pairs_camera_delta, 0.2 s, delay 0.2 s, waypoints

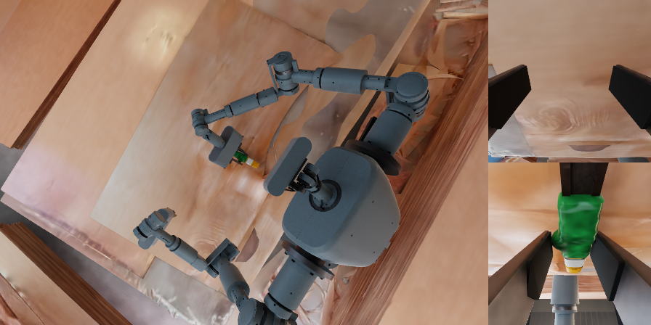R -11 -20 1399, 46 31 83, 50 -87 5, 40. L -322 256 1323, 3 9 100, 53 -84 6, 88. Camera 1455, 0 -6 -100

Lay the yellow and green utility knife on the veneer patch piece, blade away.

R: position x=+0 y=+1 z=+20 rotation rx=+0.1 ry=+0.0 rz=+0.1 grip=-40 | L: position x=+0 y=+0 z=+0
